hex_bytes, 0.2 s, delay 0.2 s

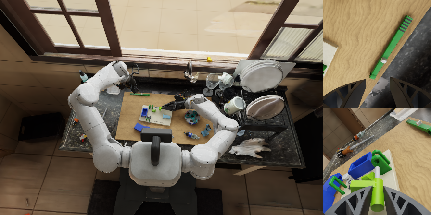R 27 1155 610, -97 26 -2, 14 59 80, 14. L -160 1089 722, 34 93 10, -37 4 93, 39. Camera 1209, 1 88 47, 100 -1 0

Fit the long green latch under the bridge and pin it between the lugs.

800800800800800800FFF7D582582B82F830925945
